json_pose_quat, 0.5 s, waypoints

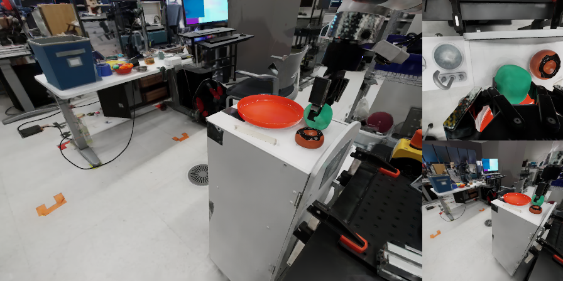R 462 -29 30, 1 21 -98, -1 98 21, 54. Camera 291 470 277, 62 -53 -57, -66 -75 -1
{"arm": {"position": [0.462, -0.029, 0.030], "rotation": [0.004, -0.007, 0.994, 0.107], "gripper": 0.054}}

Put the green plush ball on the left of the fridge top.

{"arm": {"position": [0.473, 0.034, 0.090], "rotation": [0.002, -0.006, 0.994, 0.107], "gripper": 0.013}}
